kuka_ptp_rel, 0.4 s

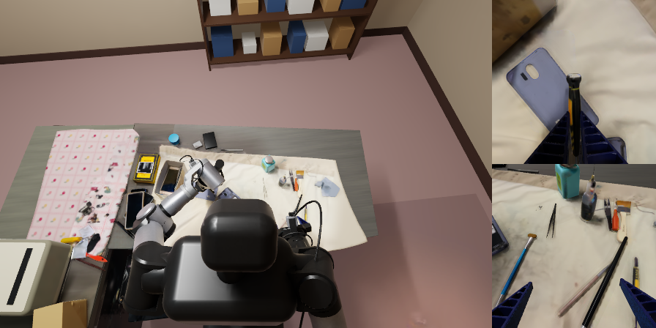R joints 48 -22 14 -142 -7 30 -89, 235 -220 103, 79 13 -60, 18 -98 2, 103. L joints -45 26 -38 -89 25 99 2, 420 154 61, 24 20 -95, 65 -76 0, 14. Camera -27 -39 1243, 43 0 -90, 0 -100 0

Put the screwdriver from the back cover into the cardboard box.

L: PTP_REL {A1 0.30, A2 8.24, A3 2.50, A4 -7.69, A5 6.81, A6 0.52, A7 10.97}
L: GRIP(0.0)
